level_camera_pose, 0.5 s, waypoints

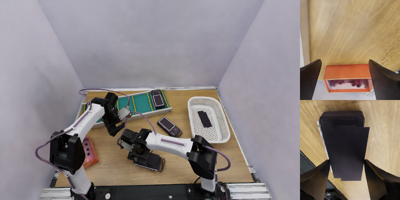R -34 810 239, -15 99 4, 27 0 96, 62. L -234 768 390, 14 99 7, 50 -2 -86, 86. Camera 887, 0 78 62, 100 1 0
R491703310485599504527500596062 L441692348514599507550498414086

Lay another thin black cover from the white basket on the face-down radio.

R492709309486599503526501596049 L441692348514599506550498414086
